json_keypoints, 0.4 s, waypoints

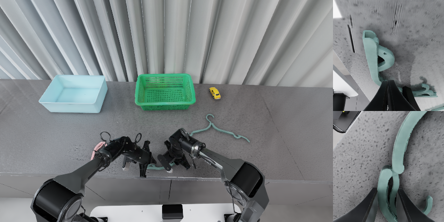R 264 -49 13, 2 -1 -100, 79 61 1, 21. L 244 60 40, 0 -55 -84, 100 -6 4, 0. Camera -47 16 788, 63 -3 -78, -2 -100 2
{"right": {"points": [261.5, -48.3, 132.7, 247.4, -61.7, 12.5, 280.0, -36.4, 12.9]}, "left": {"points": [243.3, 125.6, 140.7, 253.7, 59.2, 40.7, 233.7, 60.4, 39.9]}}

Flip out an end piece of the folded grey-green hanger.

{"right": {"points": [261.5, -48.3, 132.7, 255.8, -55.2, 12.6, 271.6, -42.9, 12.8]}, "left": {"points": [240.1, 126.8, 132.9, 250.4, 60.4, 32.9, 230.5, 61.5, 32.2]}}
